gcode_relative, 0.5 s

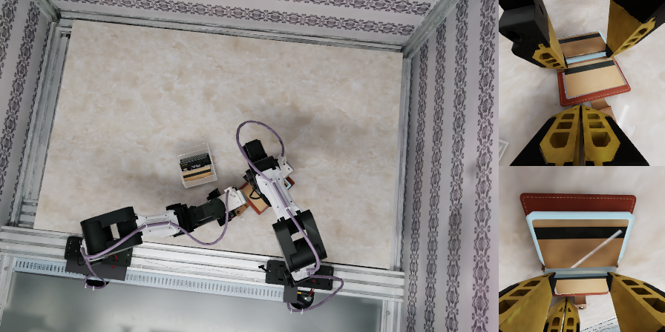R 243 -169 24, -7 -2 -100, -65 -76 6, 66. L 205 -95 12, 44 -63 -64, -82 -57 0, 0. Camera 55 -150 1451, 18 2 -98, 11 -99 0

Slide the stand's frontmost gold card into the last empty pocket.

T1 G91 G1 X0.3 Y-1.1 Z0.4 A-0.3 B-0.2 C-0.4 S65.7
T2 G91 G1 X1.8 Y-3.6 Z19.2
